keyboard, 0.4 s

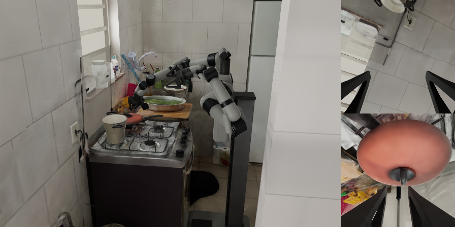R -259 680 1965, -35 89 30, -64 0 -77, 34. L -14 380 1549, -91 37 17, -2 38 -93, 89. Camera 832, 0 34 94, 100 0 0

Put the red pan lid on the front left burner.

R> a13 r2 w5 e1 j1 z2
